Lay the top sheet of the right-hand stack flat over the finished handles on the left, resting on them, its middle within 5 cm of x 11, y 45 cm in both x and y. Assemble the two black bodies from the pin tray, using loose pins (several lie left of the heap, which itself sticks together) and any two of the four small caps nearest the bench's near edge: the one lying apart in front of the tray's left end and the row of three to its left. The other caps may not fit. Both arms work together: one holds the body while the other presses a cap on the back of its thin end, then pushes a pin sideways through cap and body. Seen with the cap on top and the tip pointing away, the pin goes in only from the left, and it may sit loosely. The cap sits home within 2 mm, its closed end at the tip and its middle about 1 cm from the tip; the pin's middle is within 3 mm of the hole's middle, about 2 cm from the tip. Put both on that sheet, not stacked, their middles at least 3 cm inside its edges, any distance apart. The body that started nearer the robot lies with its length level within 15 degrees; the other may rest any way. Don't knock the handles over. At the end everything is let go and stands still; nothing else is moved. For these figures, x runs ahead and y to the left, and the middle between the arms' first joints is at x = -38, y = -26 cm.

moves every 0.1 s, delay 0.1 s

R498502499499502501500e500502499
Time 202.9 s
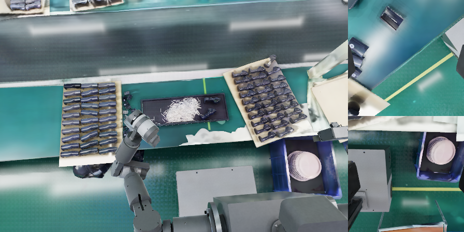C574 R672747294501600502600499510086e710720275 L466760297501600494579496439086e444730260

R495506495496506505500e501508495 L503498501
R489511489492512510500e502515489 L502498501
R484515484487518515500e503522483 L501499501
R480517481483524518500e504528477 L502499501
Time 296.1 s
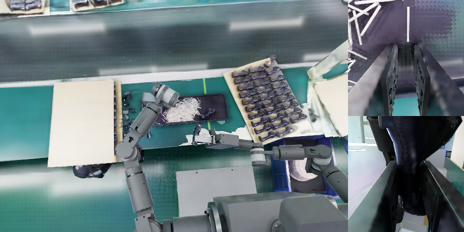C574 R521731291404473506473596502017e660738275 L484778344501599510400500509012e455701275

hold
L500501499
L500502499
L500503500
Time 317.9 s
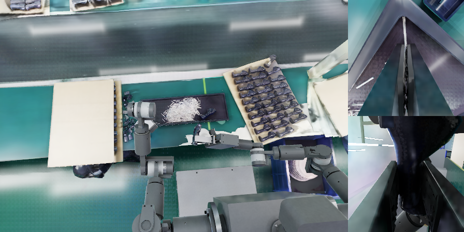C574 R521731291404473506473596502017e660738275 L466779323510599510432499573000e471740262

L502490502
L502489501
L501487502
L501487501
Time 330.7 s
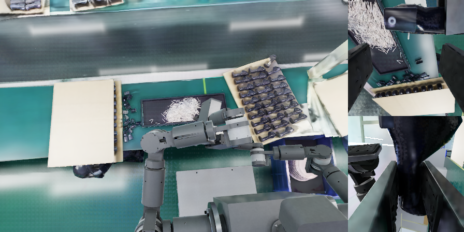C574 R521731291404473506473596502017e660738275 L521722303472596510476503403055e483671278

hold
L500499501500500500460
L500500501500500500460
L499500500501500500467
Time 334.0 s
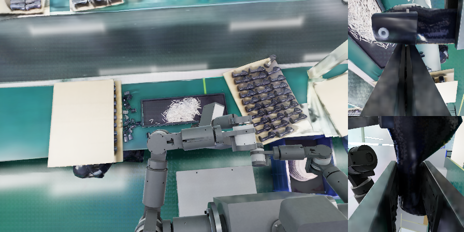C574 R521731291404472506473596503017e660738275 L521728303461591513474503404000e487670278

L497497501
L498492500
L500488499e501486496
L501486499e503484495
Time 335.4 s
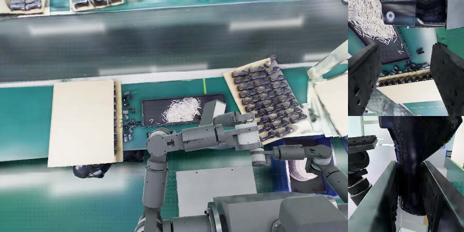C574 R521731291404472506473596503017e660738275 L521721303462592513474503404046e488665276

L500500500500500500505
hold
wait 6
L499503498496495496500e494505502
L494509493488481484500e475518507
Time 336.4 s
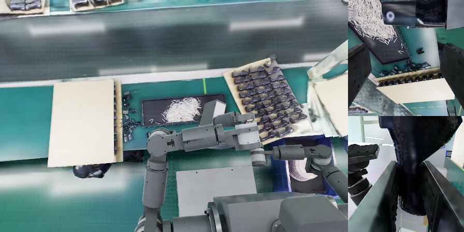C574 R521731291404472506473596503017e660738275 L521721303463592512475503403058e485666276

L487514488477465472500e452534510
L481513487469456466500e439546506
L478508490466454467500e438551499
L477503495470461473500e448545492
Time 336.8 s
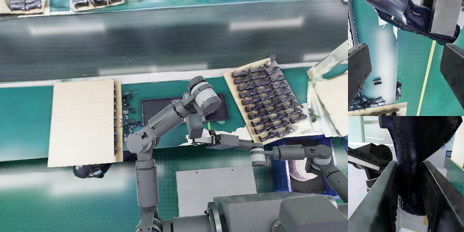C574 R521731291404472506473596503017e660738275 L515725299508595469522468408058e468678279

L482501498480475483500e466529492
L492500499492491493500e486512496
hold
hold
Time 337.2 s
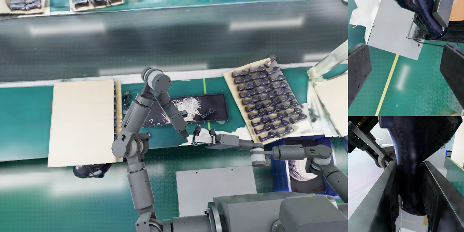C574 R521731291404472506473596503017e660738275 L509727297538580454538441428058e455690276

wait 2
L505504499498496496500e494509498
L516510498491486487500e482529491
L524513500482474477500e470551481
L521508505475465471500e462562468
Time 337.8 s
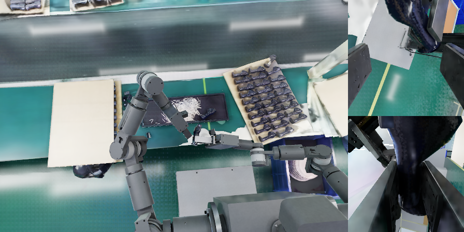C574 R521731291404472506473596503017e660738275 L514728297555570454539430440058e450698273

L509501512472463472500e462560459
L496497516475468478500e470547459
L492497512483480486500e482528471
L495499504493492495500e493510488
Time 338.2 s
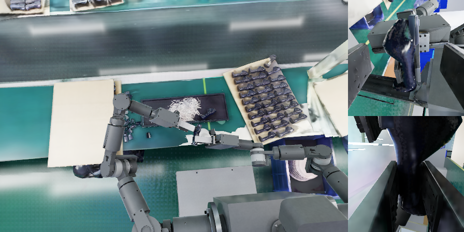C574 R521731291404472506473596503017e660738275 L517729301591530472527405488058e437719260

hold
hold
hold
hold
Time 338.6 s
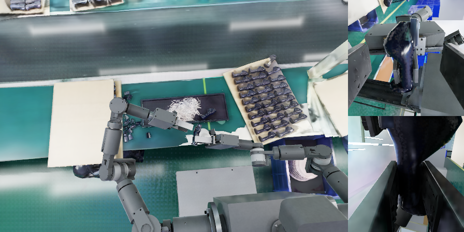C574 R521731291404472506473596503017e660738275 L517729302593526475525403492058e436722257

L511505498e503505500
L532514493e507513497
L536515490e508515497
L518508494e504508498
L504502499
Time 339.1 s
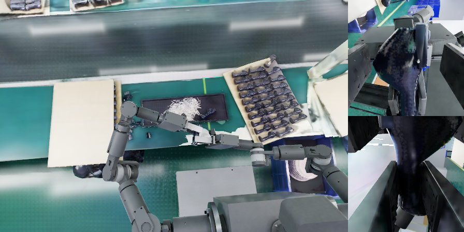C574 R521731291404472506473596503017e660738275 L527732299593526475525403492058e438725256

hold
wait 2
L500500500500500500495
L500500500500500500495
L500500500500500500492
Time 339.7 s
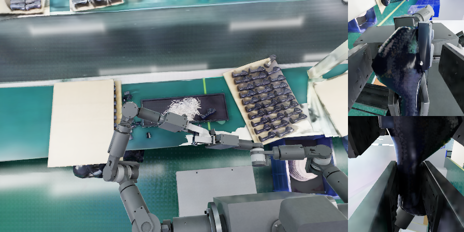C574 R521731291404472506473596503017e660738275 L528732299593526475525403492054e438726256

L500500500500500500492
L500500500500500500492
L500500500500500500492
L500500500500500500492
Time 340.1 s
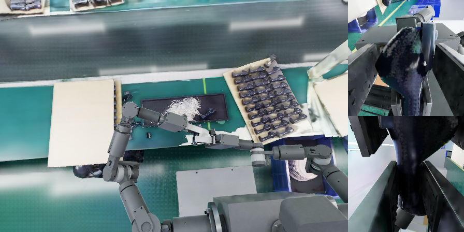C574 R521731291404472506472596503017e660738275 L528733299593526475525404492043e438726256

L500500500500500499492
L500500500500500499492
L500500500500500500495
L500499500500500500495
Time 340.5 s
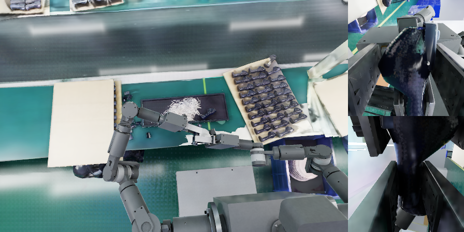C574 R521730291404472506472596503017e660738275 L528733299593526475525404492040e438726256

L500500500500500500506
hold
hold
hold
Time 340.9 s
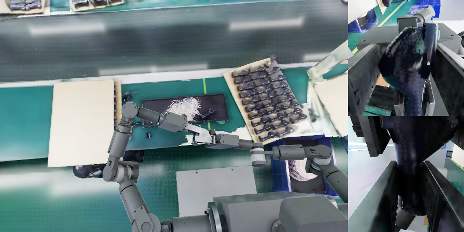C574 R521730291404472506472596503017e660738275 L528733299593526475525404492040e438726256

R500500500500500500515
R500500500500500500515
R500500500500500500507
hold
hold
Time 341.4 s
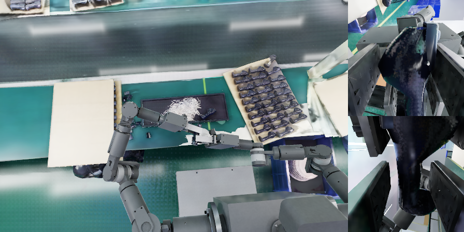C574 R521730291404472506472596503032e662738275 L528733299593526475525404492040e438726256

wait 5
R508503499499499498500e510503499
R524507498498499495500e531511494
R538508499498501493500e545516488
R533506501499502494500e538512488
R516503501500501497500e517505494
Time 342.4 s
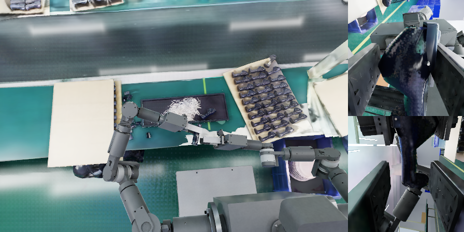C574 R531733290402479506479598500032e672741272 L528733299593526475525404492040e438726256

R504501501
hold
hold
hold
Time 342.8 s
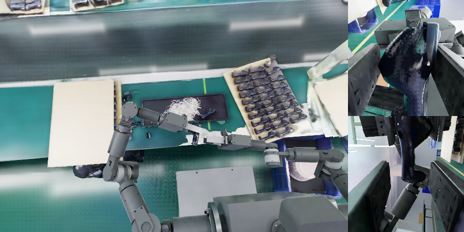C574 R534733290402481507481598501032e675742271 L528733299593526475525404492040e437725256

L494504501503501503500e497495501
L479515505509502512500e490482503
L455527510516504522500e481467503
L428532515520505530500e475455500
L403528518520505535500e472449495
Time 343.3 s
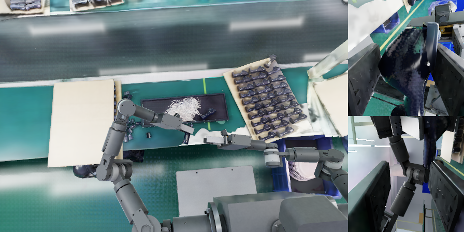C574 R534733290402481507481598501032e675742271 L514741302584550478545414475040e432716256

L387518515517504536500e473448488
L383506508513503533500e475452482
L392497499508502528500e480461480
L414493493504500521500e485472482
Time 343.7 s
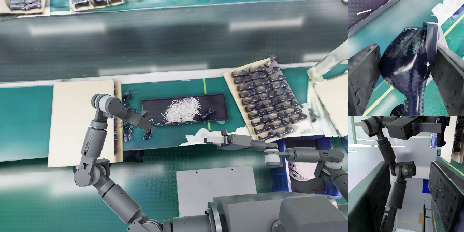C574 R534733290402481507481598501032e675742271 L468748307547587489576453455040e422697252

L449494494502499512500e491484487
L481497497501500504500e496494495
L497499499
hold
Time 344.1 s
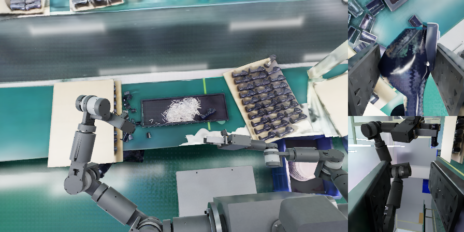C574 R534733290402481507481598501032e675742271 L449747306533594492582467454040e418690247

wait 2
L485507505499494503500e500499500
L447525513497479511500e499498499
L401540514496464521500e498497497
L371541502496459528500e498496497
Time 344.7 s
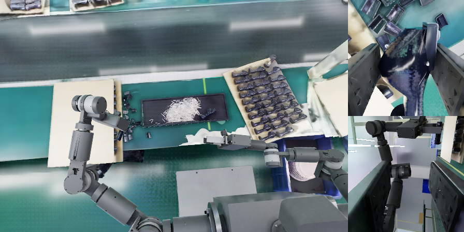C574 R534733290402481507481598501032e675742271 L434754309523597495593476473040e418689247

L372529486496464528500e498497497
L412513483498478519500e499499498
L465503492499492508500e499500499
L494500499
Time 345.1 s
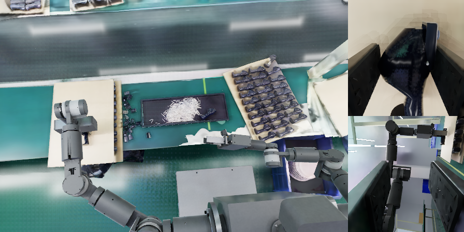C574 R534733290402481507481598501032e675742271 L390764305492600494598509515040e417688246

hold
hold
hold
L500506500
L500510500
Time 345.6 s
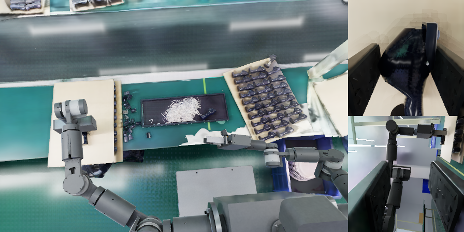C574 R534733290402481507481598501032e675742271 L390764305491599494598509516040e418688246

L500508500
L500506499
L500506500
L500503500
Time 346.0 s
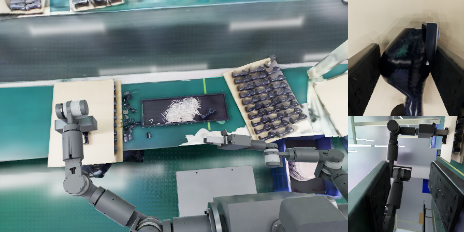C574 R534733290402481507481598501032e675742271 L390766306492600495598509516040e418689246

hold
L500500500500500500514
L500500500500500500512
hold
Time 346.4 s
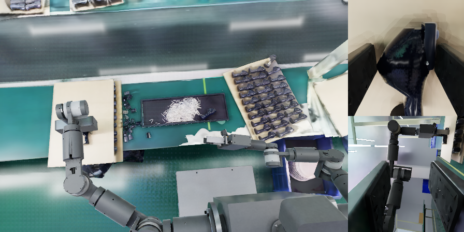C574 R534733290402481507481598501032e675742271 L390767306492600495598509516050e418689246

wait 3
L500494500
L500488500
L500486500
L500486500
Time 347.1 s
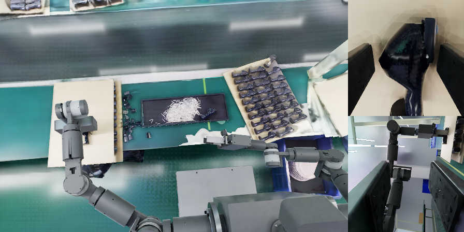C574 R534733290402481507481598501032e675742271 L390765305492599494598509516052e418689246

L500486501
L500485501
L500491500
L500498500
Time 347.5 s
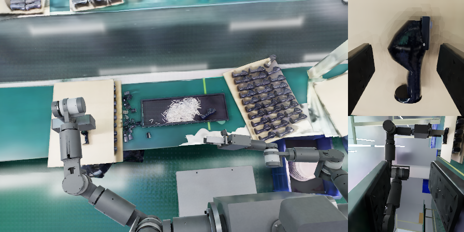C574 R534733290402481507481598501032e675742271 L390759305492600494598509516052e418686247

hold
hold
L507498504499503500500e502500503
L528496513496509502500e510502515
L554494524492517504500e521506528
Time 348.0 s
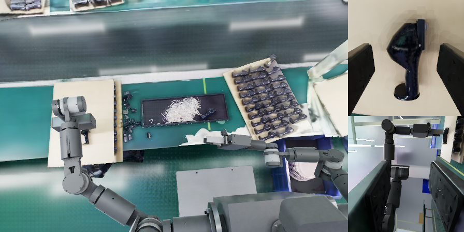C574 R534733290402481507481598501032e675742271 L393758307491599494599510512052e420687249

L576493529490524506500e532510539
L590493527490527507500e540515542
L597495521491528507500e547520541
L595496514493526506500e550522536
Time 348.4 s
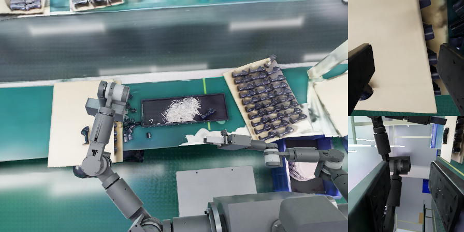C574 R534733290402481507481598501032e675742271 L426755318478597486595518476052e433691263

L585497507495522505500e548522528
L566498501496516503500e540518519
L540499498498509501500e525512510
L515500499499503501500e509505503
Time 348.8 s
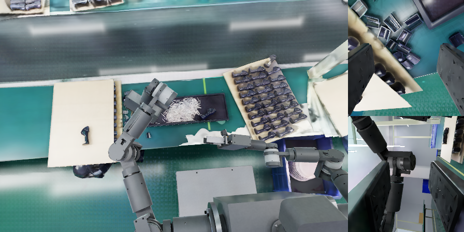C574 R534733290402481507481598501032e675742271 L458753320468594487583521449052e451699274

L502501500
hold
hold
hold
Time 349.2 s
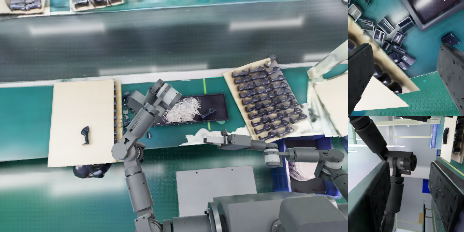C574 R534733290402481507481598501032e675742271 L459753320468594486583521448052e454700275

L511503505502503498500e503504501
L540511518505510492500e516512504
L578520530508518486500e533522507
L610525533511523480500e547531506
L630523526512524476500e555536501
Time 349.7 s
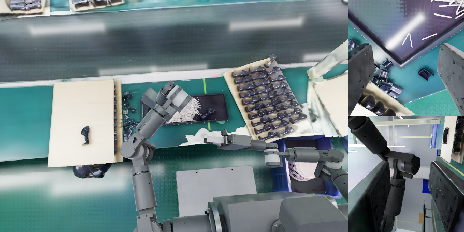C574 R534733290402481507481598501032e675742271 L483759329481598500574515435052e463706276

L634518515510522475500e558536495
L623511503508518476500e555531490
L598505496506513480500e544525488
L559501495503508487500e527515491
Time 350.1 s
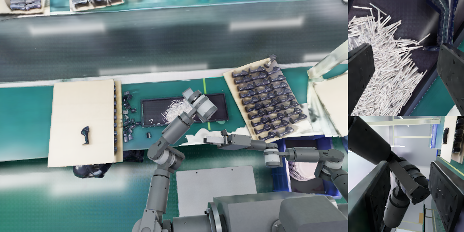C574 R534733290402481507481598501032e675742271 L535765334518597515555502416052e484719274

L523500498501503495500e510505496
L504500500
hold
hold
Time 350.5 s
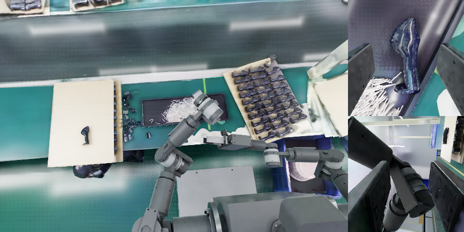C574 R534733290402481507481598501032e675742271 L545765333527595515551500414052e490723272

hold
L505514503500499500500e504504497
L514541509500497500500e511509493
L515547509e513510492
L507523503e507505496
L501504499
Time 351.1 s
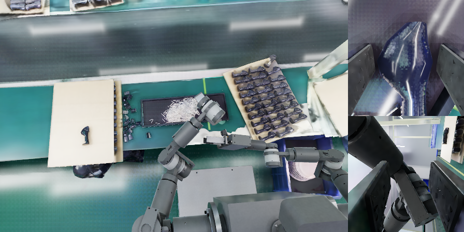C574 R534733290402481507481598501032e675742271 L550778336526595516553499415051e493725270

L499501500
hold
hold
L500500500500499500493
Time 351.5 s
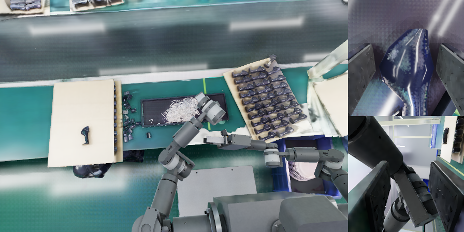C574 R534733290402481507481598501032e675742271 L550778336527595516553500415051e494725270

L500500500500499500493
L500500500500500500486
L500500500500500500486
L500500500500500500486
